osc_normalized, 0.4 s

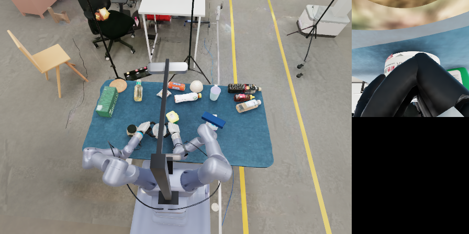R 383 56 48, 3 82 -57, 100 -3 0, 78, tips -23 84 130, -36 149 142, -32 79 89, -45 82 71, -59 81 57. L 386 124 49, -2 -72 -69, 100 -3 0, 79, tips -2 82 133, 13 149 145, 18 81 91, 33 83 75, 50 82 65. Camera -190 -37 1274, 50 0 -87, 0 -100 0

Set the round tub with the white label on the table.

[-0.003, 0.000, -0.031, 0.000, 0.000, 0.000, -0.28, 0.000, 0.000, 0.000, 0.000, 0.000, 0.000, 0.000, 0.000, 0.000, 0.000, 0.000, 0.000, 0.000, 0.000, 0.000, -0.003, 0.000, -0.030, 0.000, 0.000, 0.000, -0.24, 0.000, 0.000, 0.000, 0.000, 0.000, 0.000, 0.000, 0.000, 0.000, 0.000, 0.000, 0.000, 0.000, 0.000, 0.000]
